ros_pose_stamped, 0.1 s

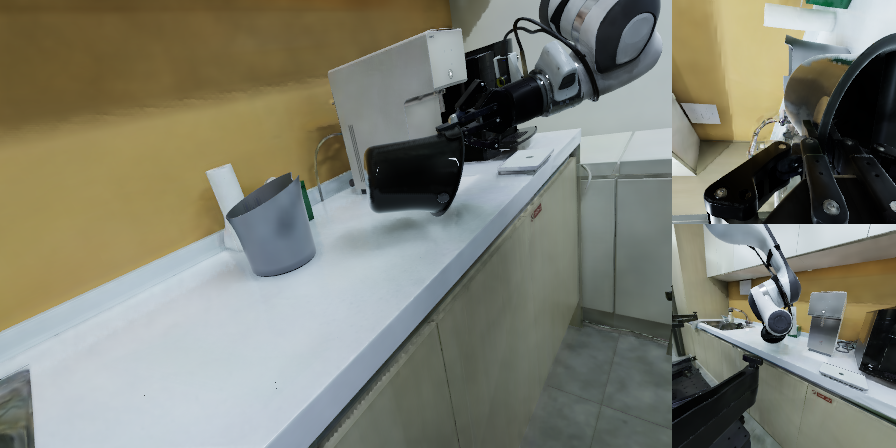R 509 -123 568, 72 68 -14, -4 -16 -99, 12. Camera 190 458 656, 72 -61 -31, -69 -68 -25
pose: {position: {x: 0.5091, y: -0.1226, z: 0.5683}, orientation: {x: -0.705, y: 0.269, z: -0.287, w: 0.590}}
gripper: {position: 0.0118}

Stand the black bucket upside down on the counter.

pose: {position: {x: 0.5217, y: -0.1067, z: 0.5623}, orientation: {x: -0.631, y: 0.318, z: -0.365, w: 0.606}}
gripper: {position: 0.0002}
